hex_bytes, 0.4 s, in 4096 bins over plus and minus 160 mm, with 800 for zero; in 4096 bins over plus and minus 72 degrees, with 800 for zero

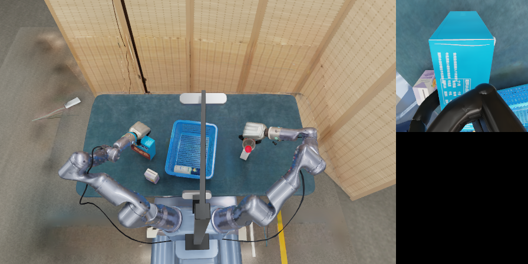R 285 1103 555, -6 95 -31, -96 3 29, 55, tips -36 86 118, -50 133 130, -45 78 79, -57 79 65, -69 78 49. L -278 1190 596, 12 98 -18, 49 11 86, 46, tips 16 89 122, 34 129 137, 36 77 86, 48 79 70, 62 79 57. Camera 1372, 2 88 48, 100 -2 0

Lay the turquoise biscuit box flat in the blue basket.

800800800800800800EA680080080080080080080080080080080080080080080058B9447539D29FA9F8FFF800800800800800800800800800800800800800800800
